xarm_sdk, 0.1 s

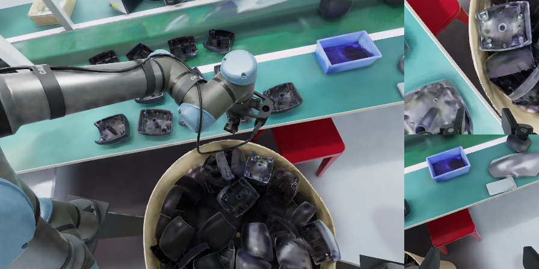R 373 -527 446, 51 3 -86, 1 -100 -4, 87. L 406 1 94, 6 -5 -100, -95 31 -7, 44. Camera 76 -7 766, 37 16 -91, 19 -98 -10
right.set_servo_cartesian([373.4, -526.8, 446.2, -177.7, -30.4, -0.8])
right.set_gripper_position(847)
left.set_servo_cartesian([406.4, 1.4, 94.2, -176.1, -1.5, -108.4])
left.set_gripper_position(427)

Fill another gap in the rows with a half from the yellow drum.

left.set_servo_cartesian([333.9, -7.9, 80.9, -175.9, -2.8, -108.4])
left.set_gripper_position(425)
